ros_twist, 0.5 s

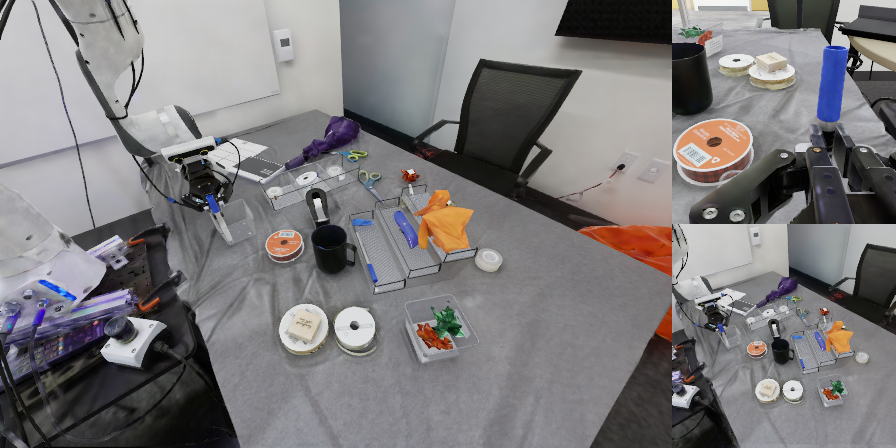R 342 -48 121, -6 -97 -25, -100 6 0, 13. Camera 307 -658 536, 40 62 -67, 81 -58 -6

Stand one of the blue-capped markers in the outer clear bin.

twist: {linear: {x: 0.000, y: 0.001, z: 0.001}, angular: {x: 0.00, y: 0.00, z: -0.01}}
gripper: {position: 0.000}
